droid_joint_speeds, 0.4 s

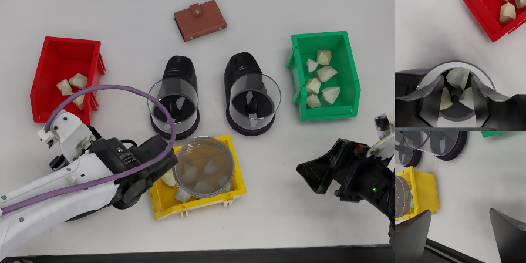R joints 3 39 20 -19 -24 25, 218 -212 105, 70 44 -56, 6 -82 -56, 85. L joints -48 89 51 -61 -55 -101, 238 226 89, 53 63 -56, 76 -65 -1, 41. Camera -1 13 868, 36 0 -93, -1 -100 0

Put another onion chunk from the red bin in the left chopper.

[0.00, 0.00, 0.00, 0.00, 0.00, 0.00, 0.00, -0.07, -0.37, 0.00, -0.09, -0.02, -0.04, 0.53]
